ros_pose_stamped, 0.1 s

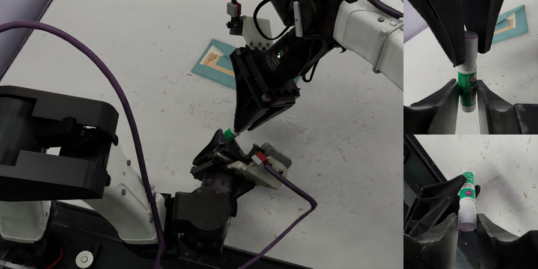R 246 13 154, -20 54 -82, 61 -58 -53, 19. L 227 36 114, 100 -6 0, -5 -85 -52, 19. Camera -120 -10 702, 50 13 -86, 26 -97 0
right_pose: {position: {x: 0.2455, y: 0.0127, z: 0.1544}, orientation: {x: -0.890, y: -0.344, z: -0.004, w: 0.300}}
right_gripper: {position: 0.0192}
left_pose: {position: {x: 0.2272, y: 0.0361, z: 0.1141}, orientation: {x: -0.673, y: 0.212, z: -0.687, w: 0.172}}
left_gripper: {position: 0.0188}

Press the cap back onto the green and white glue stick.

right_pose: {position: {x: 0.2443, y: 0.0149, z: 0.1492}, orientation: {x: -0.892, y: -0.339, z: -0.003, w: 0.300}}
right_gripper: {position: 0.0000}
left_pose: {position: {x: 0.2274, y: 0.0344, z: 0.1141}, orientation: {x: -0.672, y: 0.215, z: -0.688, w: 0.168}}
left_gripper: {position: 0.0000}
